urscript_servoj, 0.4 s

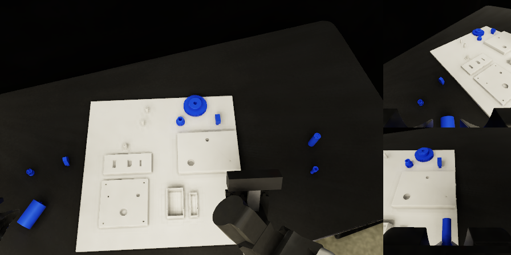R joints 35 71 35 -14 35 36, 280 -149 64, 76 -17 -62, -24 -97 -3, 12. L joints 27 97 68 -32 59 61, 388 308 121, 61 -65 -45, -75 -66 -6, 40. Camera 146 -5 777, 42 -12 -90, -29 -96 0
servoj([0.6059, 1.2393, 0.6079, -0.2373, 0.6094, 0.6306]) # right
rq_move(214) # right
servoj([0.4764, 1.6984, 1.1925, -0.5633, 1.0250, 1.0658]) # left
rq_move(116) # left

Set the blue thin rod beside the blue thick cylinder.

servoj([0.5389, 1.1917, 0.6981, -0.2495, 0.2733, 0.2315]) # right
rq_move(255) # right
servoj([0.1412, 1.7534, 1.2957, -0.9020, 1.0678, 1.3284]) # left
rq_move(123) # left
